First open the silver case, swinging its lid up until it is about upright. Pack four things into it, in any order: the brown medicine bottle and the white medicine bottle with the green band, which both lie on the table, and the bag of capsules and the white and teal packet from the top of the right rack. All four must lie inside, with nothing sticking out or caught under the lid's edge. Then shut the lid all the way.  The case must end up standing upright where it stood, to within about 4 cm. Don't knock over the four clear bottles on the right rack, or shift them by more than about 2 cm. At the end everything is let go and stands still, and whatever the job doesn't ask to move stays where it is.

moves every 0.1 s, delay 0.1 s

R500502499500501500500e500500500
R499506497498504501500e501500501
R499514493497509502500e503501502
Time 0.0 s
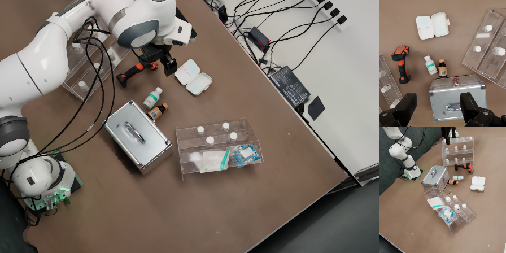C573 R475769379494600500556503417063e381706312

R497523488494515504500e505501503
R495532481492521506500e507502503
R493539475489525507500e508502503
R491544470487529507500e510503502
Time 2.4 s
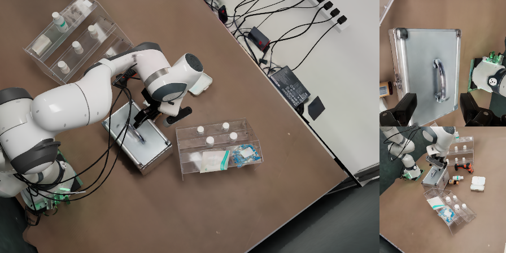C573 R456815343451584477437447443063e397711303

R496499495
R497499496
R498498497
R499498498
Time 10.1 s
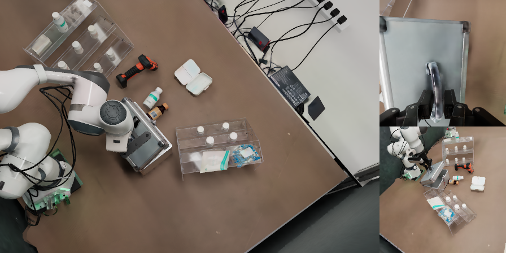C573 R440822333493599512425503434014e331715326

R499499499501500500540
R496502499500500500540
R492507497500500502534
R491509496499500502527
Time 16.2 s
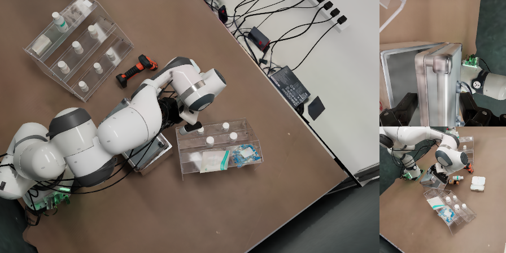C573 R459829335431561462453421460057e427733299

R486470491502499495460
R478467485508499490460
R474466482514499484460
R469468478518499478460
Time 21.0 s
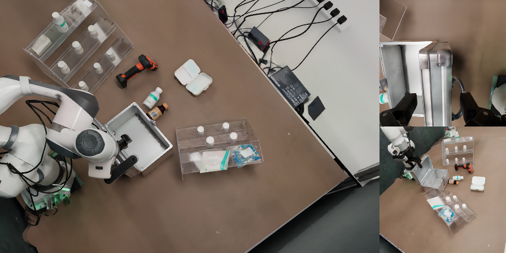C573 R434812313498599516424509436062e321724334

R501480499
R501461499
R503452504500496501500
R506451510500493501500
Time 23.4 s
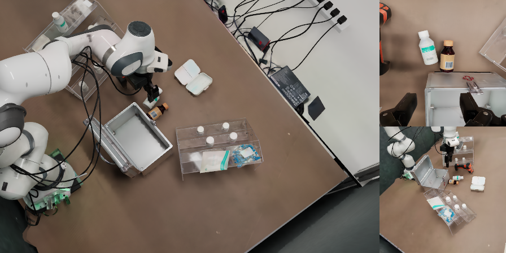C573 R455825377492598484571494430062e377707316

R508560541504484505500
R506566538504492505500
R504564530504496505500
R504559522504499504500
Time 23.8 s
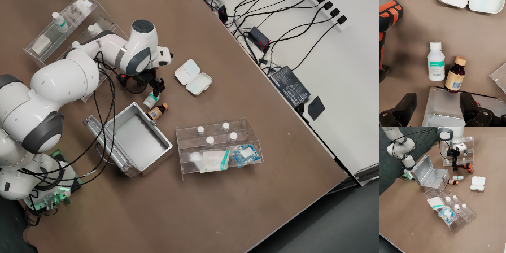C573 R456840386493598483582496443062e397712314

R504541515504500503500
R504523511503500502500
R504509509
R505502508
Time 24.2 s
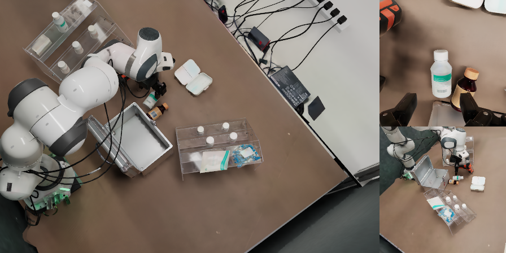C573 R456852388490598484582500443062e409718315

R504501506
R503502504
R502503503
R501504502
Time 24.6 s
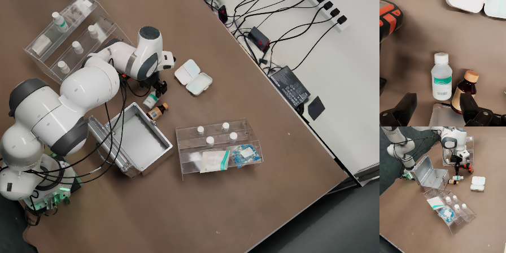C573 R457852390490598485582500443062e409719315

R501503501
R500502501
hold
hold
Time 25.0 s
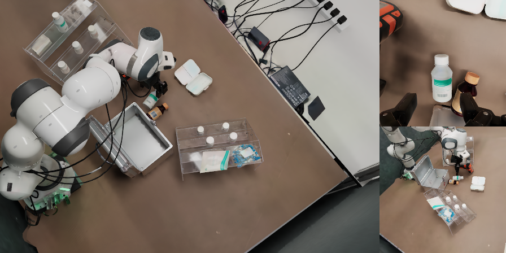C573 R457853390490598486582500443062e410719315

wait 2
R501511501
R502522501
R501533502
R500539502
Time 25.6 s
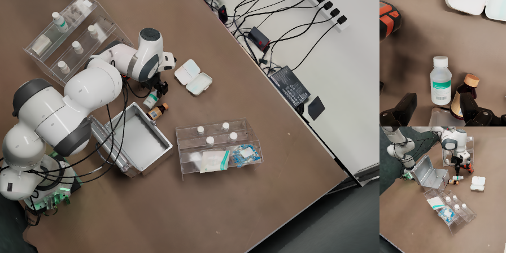C573 R458855390491599485583499444062e412721315

R499541502
R500540502
R500533503
R500526503
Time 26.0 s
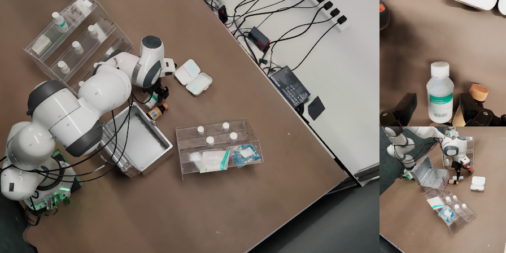C573 R458867390490598485583500444062e418726317

R501517503
R501511502
R501503502500501499460
R501497501500501499460
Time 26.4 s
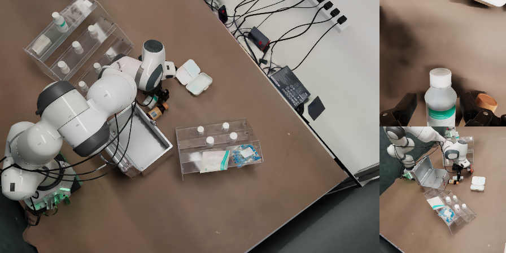C573 R458873390490598486583501444061e422730318

R501496501500501499460
R500496500500501500460
R499497499500501500460
R499497499500501500460
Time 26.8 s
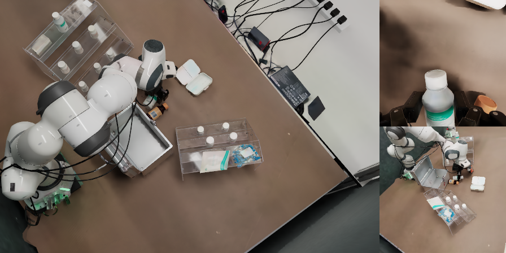C573 R458873391490599486583501444045e422730318

R499497499500501500460
R499497499500501500460
R499497499
R499497499
R499473501
R500450503
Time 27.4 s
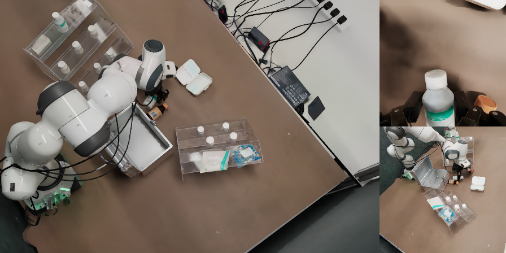C573 R458873391490599486583501444045e421729318

R499428503
R498413499
R496409495
R494411492497499501490
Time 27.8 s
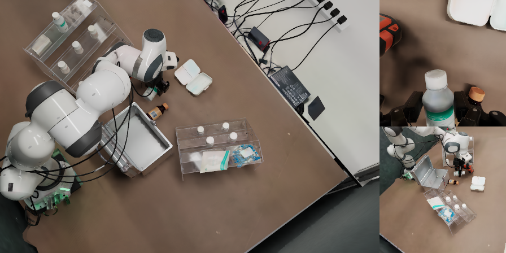C573 R460856395490599489582501442045e415724315

R488425478498502502490
R483438466499504504490
R475459443501509507490
R467476423502514508490
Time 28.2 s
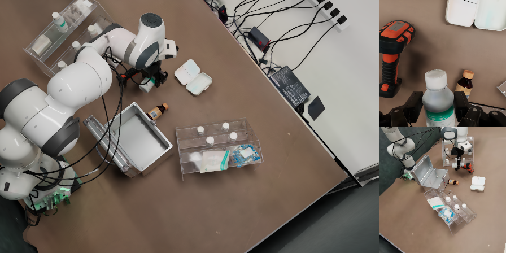C573 R459834394488599490579504439045e402714313

R462489408502517508490
R460495400501518507490
R459498399500519505490
R459497402500519504490
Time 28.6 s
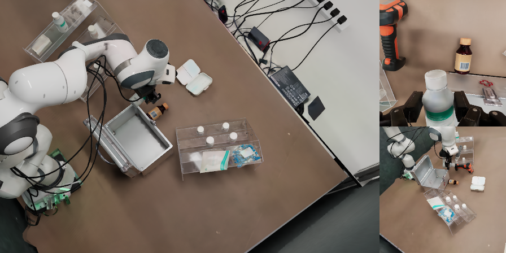C573 R450830373474597500565518427045e381707314

R466508424501515503490
R472519445501510502490
R479534470501505501490
R485546486
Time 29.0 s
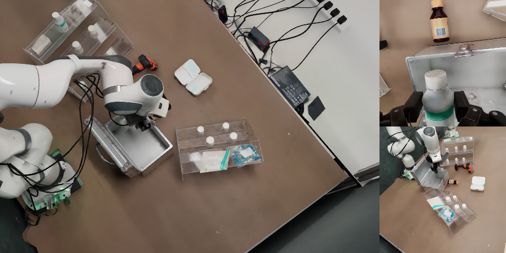C573 R443832351470595504552520417045e364706319

R490552495
R492556500
R494557501
R495558501
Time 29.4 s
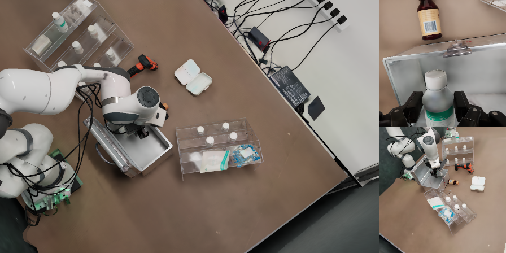C573 R442846348472596504552519417045e371706317

R495556503502501503490
R494554505502501503490
R494546507503501503490
R494539507503502503490
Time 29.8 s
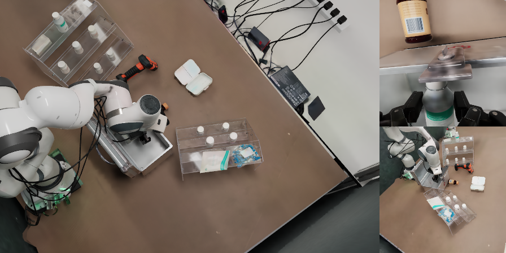C573 R442861347472596503553518417045e387708308

R495525506502502502490
R496514504
R498505504
R499500503
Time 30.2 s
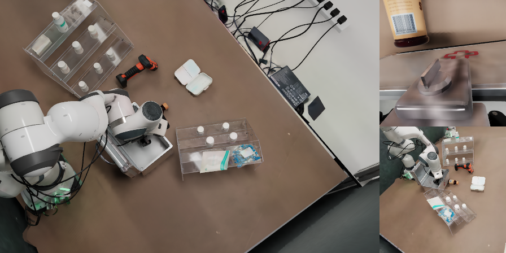C573 R440869348470595506552521417045e399711302

R500499502
hold
hold
hold
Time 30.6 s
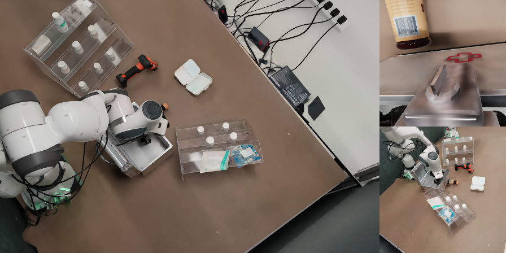C573 R441870348471595506552521417044e399712302

hold
hold
hold
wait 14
R499500499500500500514
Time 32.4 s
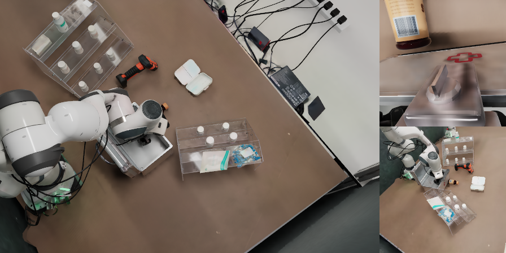C573 R441870348471595506551521417044e399712302

R499500499500500500512
R499500499500500500512
R499500499500500500507
hold
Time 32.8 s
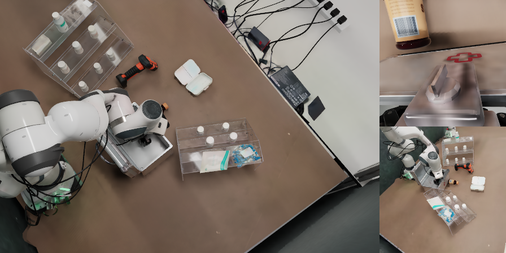C573 R441869348471595506551521417056e399712302

hold
hold
hold
hold
